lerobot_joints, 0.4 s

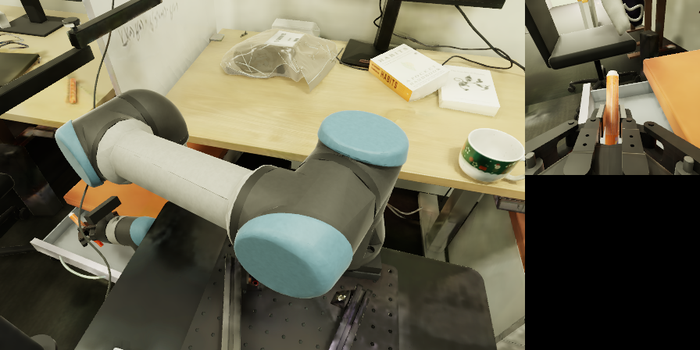R joints -117 9 84 -248 -80 4, 669 -140 253, 88 -24 -42, -33 -93 -14, 15. Camera 82 366 1053, 10 -70 -71, -99 -14 0
{"j1.pos": -117.0, "j2.pos": 8.9, "j3.pos": 84.3, "j4.pos": -248.1, "j5.pos": -79.6, "j6.pos": 4.3, "grip.pos": 18}

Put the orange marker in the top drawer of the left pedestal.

{"j1.pos": -116.1, "j2.pos": 7.8, "j3.pos": 83.2, "j4.pos": -240.4, "j5.pos": -82.4, "j6.pos": 3.9, "grip.pos": 0}
